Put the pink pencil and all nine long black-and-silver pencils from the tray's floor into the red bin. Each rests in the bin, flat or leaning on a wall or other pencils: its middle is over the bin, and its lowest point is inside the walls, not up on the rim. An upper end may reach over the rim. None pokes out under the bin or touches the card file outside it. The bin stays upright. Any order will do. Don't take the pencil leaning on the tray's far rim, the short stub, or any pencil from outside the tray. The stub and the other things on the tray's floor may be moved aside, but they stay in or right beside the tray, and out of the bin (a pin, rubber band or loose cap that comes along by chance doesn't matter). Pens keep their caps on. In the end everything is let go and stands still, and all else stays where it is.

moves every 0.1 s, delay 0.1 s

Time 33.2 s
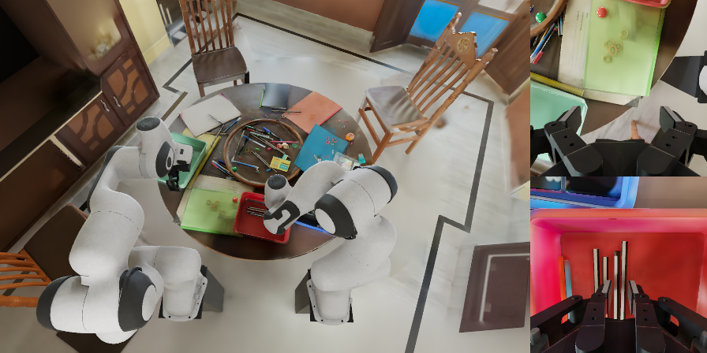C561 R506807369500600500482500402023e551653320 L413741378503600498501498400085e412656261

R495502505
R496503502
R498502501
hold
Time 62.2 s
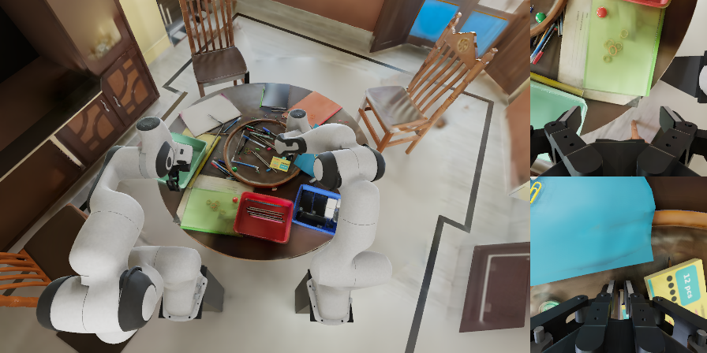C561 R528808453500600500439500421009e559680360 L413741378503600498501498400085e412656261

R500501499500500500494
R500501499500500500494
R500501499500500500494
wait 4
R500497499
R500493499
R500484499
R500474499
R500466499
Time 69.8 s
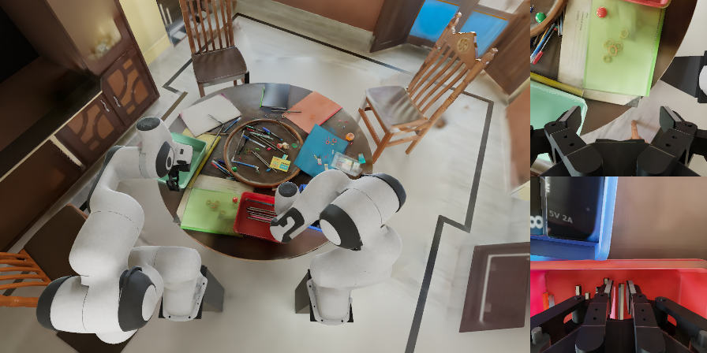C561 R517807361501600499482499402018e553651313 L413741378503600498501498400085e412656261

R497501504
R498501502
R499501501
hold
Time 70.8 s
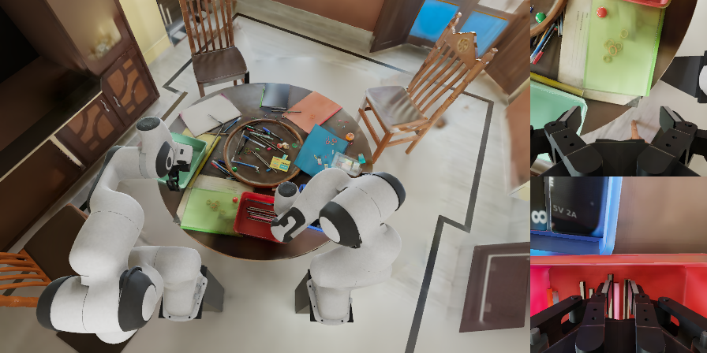C561 R515807362499600500481500402020e553651313 L413741378503600498501498400085e412656261

R501466498500499499524
R502460497500498498521
R503457497501497498512
R504466496501497499500
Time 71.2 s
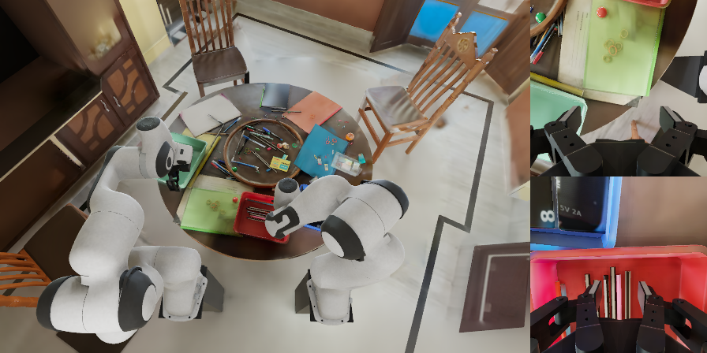C561 R514801363499600500479500402043e553649306 L413741378503600498501498400085e412656261

R505477495
R507487494
R508494492
R508497491498498499500
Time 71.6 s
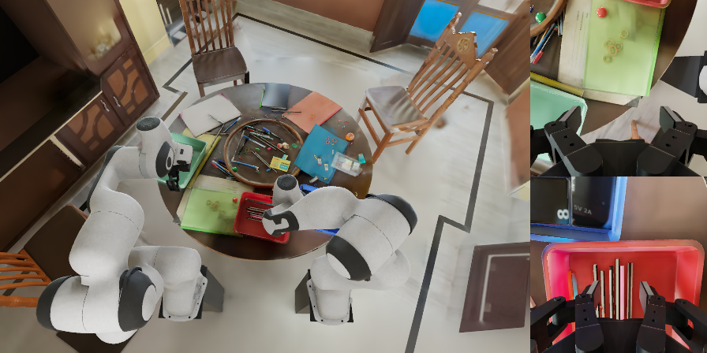C561 R514795364499600502480502402044e555648296 L413741378503600498501498400085e412656261

R507497491498498499500
R506496493
R504496496
R502497498
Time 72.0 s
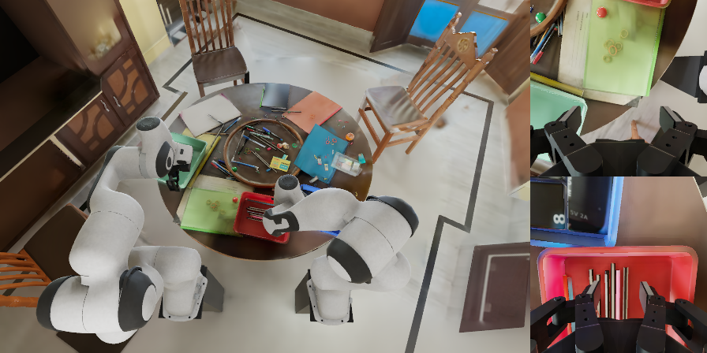C561 R515795362500600500481500402044e555648294 L413741378503600498501498400085e412656261

R501498499
hold
hold
hold
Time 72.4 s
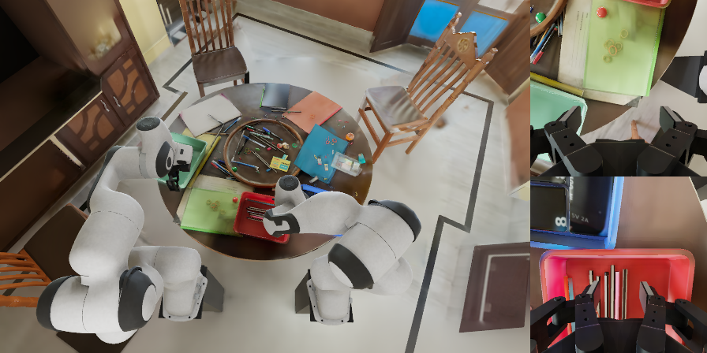C561 R516794362500600501482501402044e555648292 L413741378503600498501498400085e412656261

R499502500
R499502500
R499502500
R499502500
R499502500
R499502500
R496501502e499500506
R490499509499501501500e498500512
R480496519498502503500e497500522
R469492532497503504500e496501534
R460489546496505505500e495503547
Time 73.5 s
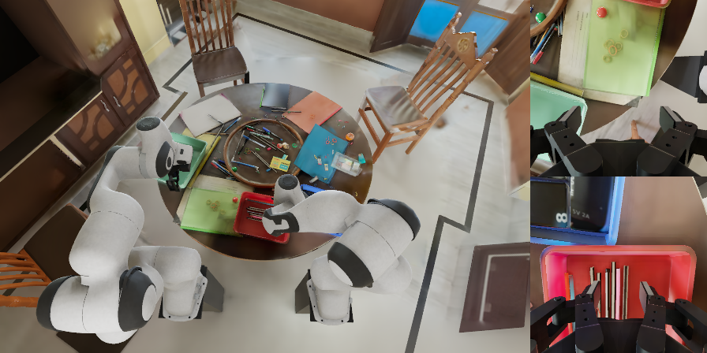C561 R514793363499600501482501402044e555648294 L413741378503600498501498400085e412656261

R456488561495507505500e494506560
R457489575495509505500e494510572
R460493586495510505500e493515581
R466498596495511504500e493522587
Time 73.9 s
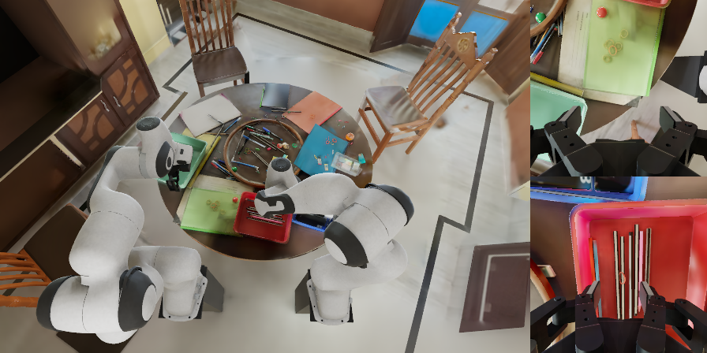C561 R502788378493600499478497403044e554649305 L413741378503600498501498400085e412656261

R475503604495513502500e494529590
R486508612496514501500e497536591
R499514617497515499500e498542590
R511520618498516497500e500548586
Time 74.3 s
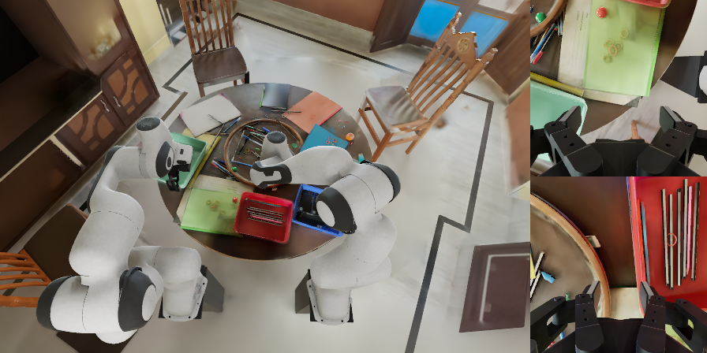C561 R495785405488599498468494406044e553655326 L413741378503600498501498400085e412656261

R522525615498517496500e501553581
R531529609499517494500e502556574
R538531601500516493500e503557566
R541531591500515492500e503555558
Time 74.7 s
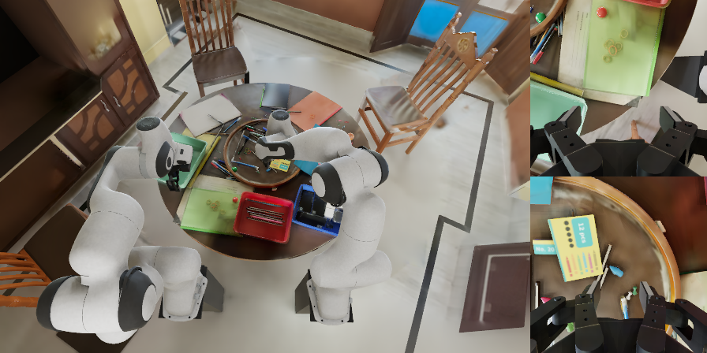C561 R502790435490600498454494411044e554666345 L413741378503600498501498400085e412656261

R541530579501514492500e503552549
R538526567501512492500e502547540
R533521554501510493500e501539531
R524515539501508494500e500530522
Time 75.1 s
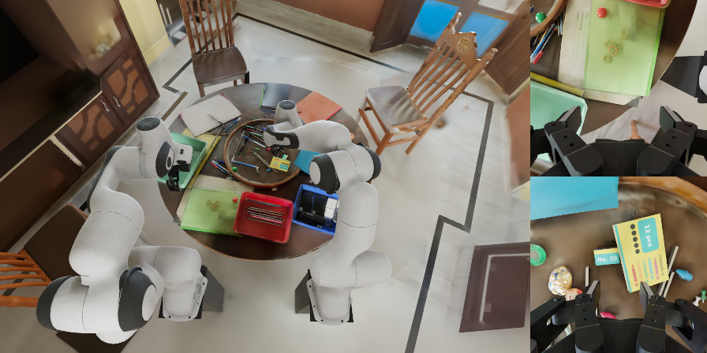C561 R513797455495600499444497417044e555678358 L413741378503600498501498400085e412656261

R515509527501506495500e499521515
R510505518501504496500
R507503513501503496500
R507502510501502496500
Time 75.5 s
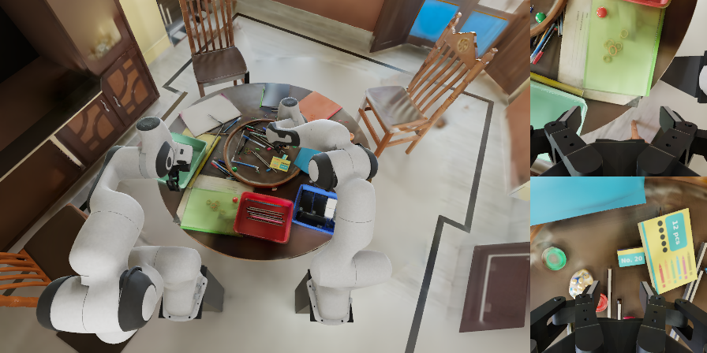C561 R516800461496600499441497419044e556683362 L413741378503600498501498400085e412656261

R507502509501502496500
R507502508501502496500
R505503507501502497500
R504503506
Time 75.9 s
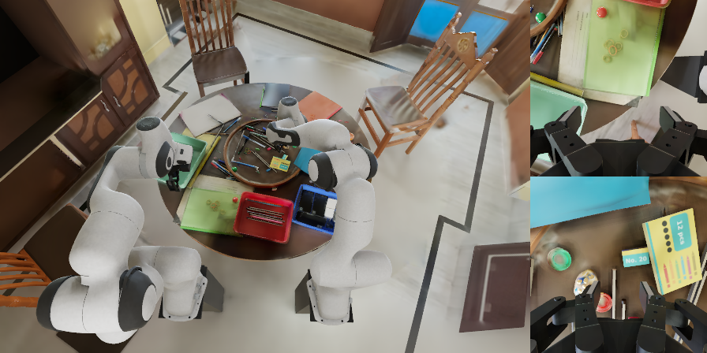C561 R517800462499600500440499420044e556684362 L413741378503600498501498400085e412656261

R502502503
R501501502
hold
hold
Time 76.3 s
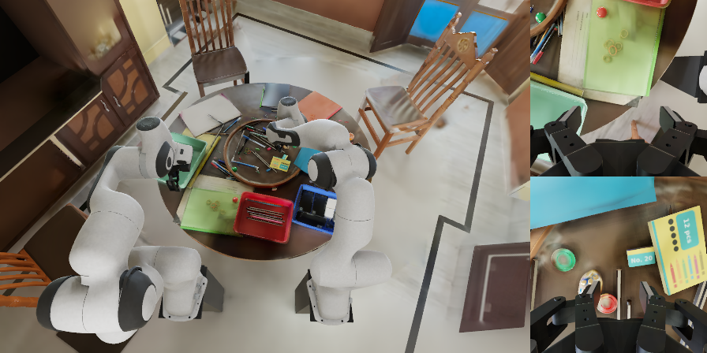C561 R518801464500600500439500421044e556685363 L413741378503600498501498400085e412656261

hold
hold
hold
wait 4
R500503499500500500472
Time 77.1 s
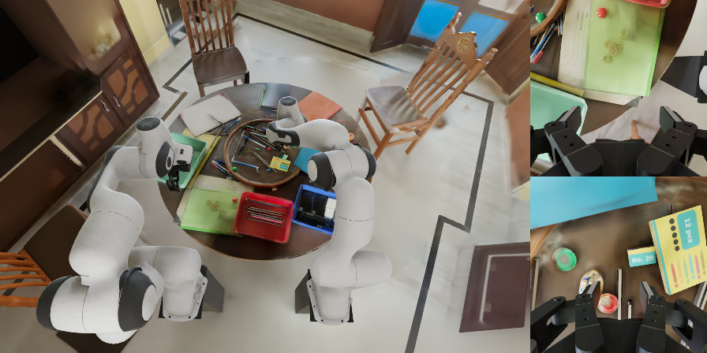C561 R518801464500600500439500421044e555685363 L413741378503600498501498400085e412656261

R500507499500500500472
R500510499500500500476
R500513499500500500485
R500514500500500500494
